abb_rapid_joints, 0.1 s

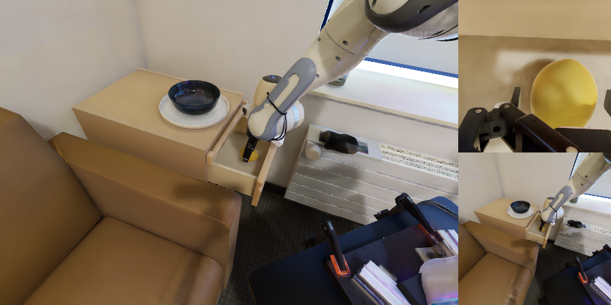R joints -2 70 9 -91 -16 166 -35, 631 97 -153, 7 8 -99, -76 65 1, 89. Camera 58 423 487, 66 -27 -70, -33 -94 6
MoveAbsJ [-2.1,70.5,9.0,-91.3,-16.1,165.6,-35.4], vmax, fine, tool0;
g_MoveTo 88.9;

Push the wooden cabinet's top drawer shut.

MoveAbsJ [-3.8,59.8,10.3,-100.5,-16.1,163.7,-35.2], vmax, fine, tool0;
g_MoveTo 89.3;
